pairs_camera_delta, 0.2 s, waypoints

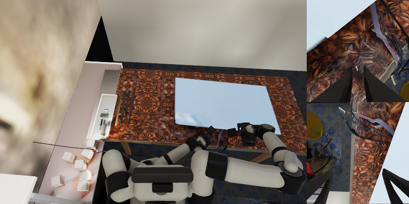R 520 212 1086, 1 51 86, -1 -86 51, 89. L 345 234 1215, 53 -1 85, 63 67 -39, 19. Camera 1205, -1 -52 -86

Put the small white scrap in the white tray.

R: position x=+0 y=+0 z=+0 rotation rx=-0.1 ry=+0.0 rz=+0.0 | L: position x=+2 y=-4 z=+0 rotation rx=-0.2 ry=+1.2 rz=-0.4 grip=+2
